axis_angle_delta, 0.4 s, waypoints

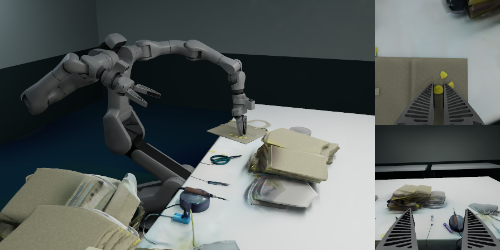R 352 -334 385, 93 0 -38, -1 -100 -3, 119. L 630 319 29, 17 -7 -98, -38 -93 0, 21. Camera 997 -1668 808, -32 88 -34, 94 34 0

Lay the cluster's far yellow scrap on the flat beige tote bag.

left position: -0.2 -1.1 0.6; rotation: 0.92 0.17 0.35 0.2; gripper: 3.4
